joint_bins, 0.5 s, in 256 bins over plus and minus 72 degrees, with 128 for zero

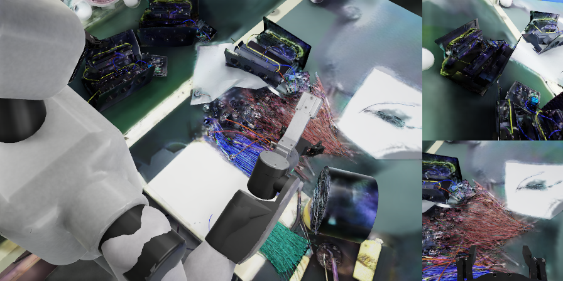R joints -8 13 2 -124 10 62 4, 467 -229 166, 79 9 -60, 14 -99 3, 70. L joints 28 34 -35 -98 -22 38 -50, 371 440 95, 70 -33 -64, -25 -94 21, 4. Camera -32 -374 973, 37 33 -87, 67 -74 0

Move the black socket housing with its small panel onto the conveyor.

128 128 128 128 128 128 128 255 128 127 129 130 129 125 129 108
